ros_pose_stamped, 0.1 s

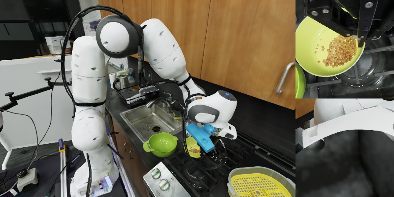R 452 -180 329, -5 14 -99, -9 -99 -13, 3. Camera -5 -503 912, 41 79 -46, 88 -48 -4
pose: {position: {x: 0.4518, y: -0.1803, z: 0.3289}, orientation: {x: -0.996, y: 0.045, z: 0.030, w: 0.069}}
gripper: {position: 0.0034}

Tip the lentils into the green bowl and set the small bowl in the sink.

pose: {position: {x: 0.4275, y: -0.0981, z: 0.3264}, orientation: {x: -0.997, y: -0.067, z: 0.024, w: 0.026}}
gripper: {position: 0.0002}
